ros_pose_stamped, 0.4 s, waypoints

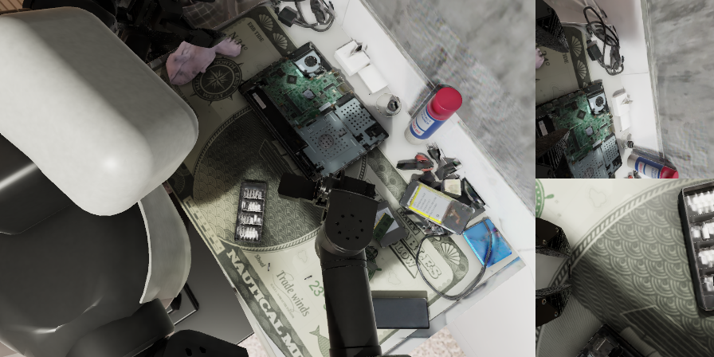R 365 -137 14, 0 -1 -100, 75 66 0, 34. L 379 335 227, 79 -22 -58, -27 -96 1, 92. Camera 148 -201 964, 15 23 -96, 84 -54 0
right_pose: {position: {x: 0.3649, y: -0.1373, z: 0.0143}, orientation: {x: 0.411, y: 0.912, z: -0.002, w: 0.003}}
right_gripper: {position: 0.0337}
left_pose: {position: {x: 0.3789, y: 0.3353, z: 0.2272}, orientation: {x: 0.880, y: -0.118, z: 0.455, w: 0.064}}
left_gripper: {position: 0.0924}

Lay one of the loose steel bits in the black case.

right_pose: {position: {x: 0.3659, y: -0.1386, z: 0.0099}, orientation: {x: 0.409, y: 0.912, z: -0.002, w: 0.002}}
right_gripper: {position: 0.0330}
